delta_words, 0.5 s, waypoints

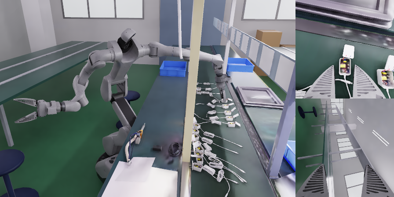R -753 556 1136, -78 -18 -60, 6 -98 21, 119. L 697 793 1868, 27 96 1, 4 0 -100, 57. Base. Head 32 44. Camera 822, 0 39 92, 100 0 0

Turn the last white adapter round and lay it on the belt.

R right 0 L left 5 up 26 near 1 open 1 B500500500
